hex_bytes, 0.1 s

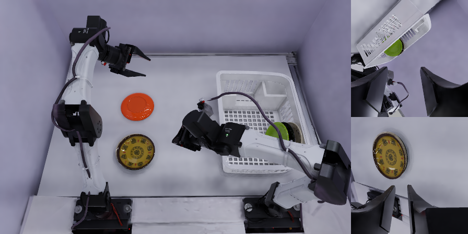R 9 791 361, -46 72 52, 81 58 -8, 22. L -113 676 595, 68 69 24, 31 -57 76, 51. Camera 968, 0 87 50, 100 0 0

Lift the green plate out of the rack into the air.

84D8697987AC8177CEC2380080080080080080072C
